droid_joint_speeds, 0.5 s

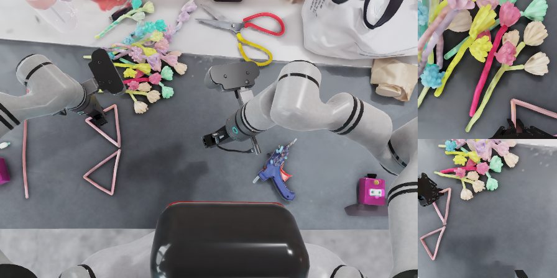R joints 53 101 -118 -99 -109 -89 232, 234 -4 102, -12 35 -93, 29 -88 -37, 0. L joints -39 -77 133 84 115 74 -161, 325 281 10, 5 3 -100, -88 -47 -6, 8. Camera 143 3 854, 13 0 -99, 0 -100 0

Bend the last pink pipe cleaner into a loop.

[0.00, 0.00, 0.00, 0.00, 0.00, 0.00, 0.00, 1.00, -0.03, 0.11, -0.07, 0.15, -0.09, 0.11, -0.06, 0.69]
